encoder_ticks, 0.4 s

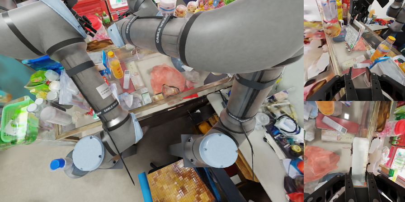R joints -50 -116 -92 -43 77 -79, 670 70 202, 39 3 -92, 82 44 36, 35. L joints -57 -141 -47 -122 61 137, 689 359 190, -20 -71 -67, -98 13 15, 42. Camera 8 11 737, 37 -1 -93, -2 -100 1
1481,734,1000,1555,2920,1145,35,1398,443,1518,663,2737,3606,42

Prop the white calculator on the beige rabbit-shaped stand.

1477,713,998,1574,2928,1137,0,1398,443,1518,663,2737,3606,42
